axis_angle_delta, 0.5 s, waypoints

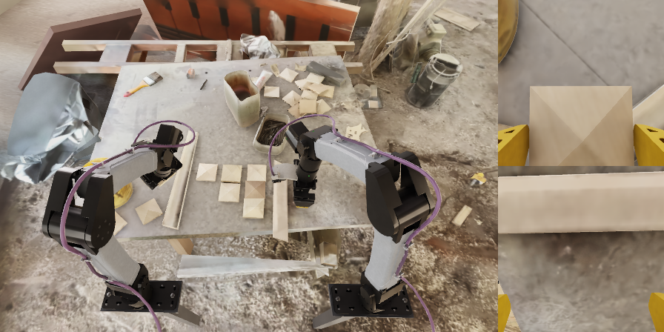R 311 -142 73, -1 6 -100, 100 -6 -2, 93. L 363 313 81, 36 37 -86, 75 -66 3, 68. Camera -121 -6 843, 56 3 -83, 2 -100 -2

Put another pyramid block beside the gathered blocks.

right position: 0.0 0.0 0.0; rotation: 0.45 -0.89 0.00 0.1; gripper: 9.3
left position: -2.1 -13.0 0.6; rotation: 0.03 -0.05 -1.00 49.0; gripper: 5.5
